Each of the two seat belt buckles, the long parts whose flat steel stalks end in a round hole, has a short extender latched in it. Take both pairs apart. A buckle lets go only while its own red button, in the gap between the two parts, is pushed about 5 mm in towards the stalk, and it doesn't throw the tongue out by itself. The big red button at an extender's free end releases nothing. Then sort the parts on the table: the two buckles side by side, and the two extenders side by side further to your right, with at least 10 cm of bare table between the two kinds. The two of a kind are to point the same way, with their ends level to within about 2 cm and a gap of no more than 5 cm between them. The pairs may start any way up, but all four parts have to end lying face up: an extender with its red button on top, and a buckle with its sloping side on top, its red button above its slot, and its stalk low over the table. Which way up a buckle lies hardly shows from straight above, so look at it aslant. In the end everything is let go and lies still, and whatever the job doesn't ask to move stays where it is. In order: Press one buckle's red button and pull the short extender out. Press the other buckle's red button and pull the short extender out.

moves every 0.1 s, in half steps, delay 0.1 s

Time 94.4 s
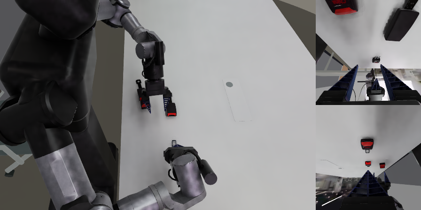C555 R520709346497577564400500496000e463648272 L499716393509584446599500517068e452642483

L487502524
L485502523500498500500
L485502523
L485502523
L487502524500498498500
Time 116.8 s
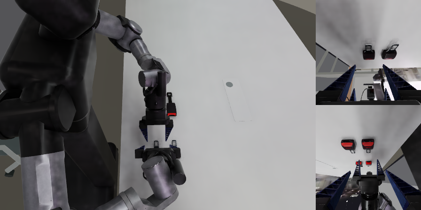C555 R500708345498577564400500496103e447645262 L498723358502584446600500503091e466657456

L500462510
L499480504
L500494500
L500498500
hold
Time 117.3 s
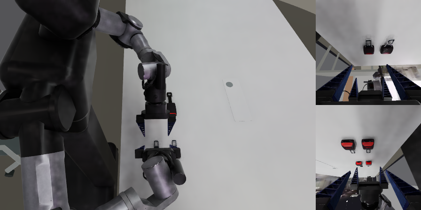C555 R500708345498577564400500496103e447645262 L498716360502584446600500503103e467654459

hold
hold
hold
hold
hold
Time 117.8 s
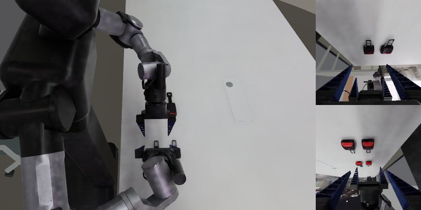C555 R500708345498577564400500496103e447645262 L498716360502584446600500503103e467654459

hold
hold
hold
hold
hold
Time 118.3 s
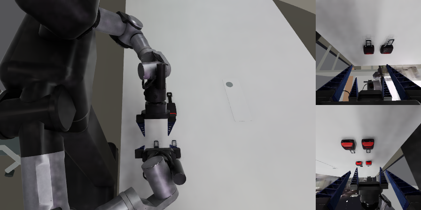C555 R500708345498577564400500496103e447645262 L498716360502584446600500503103e467654459

done
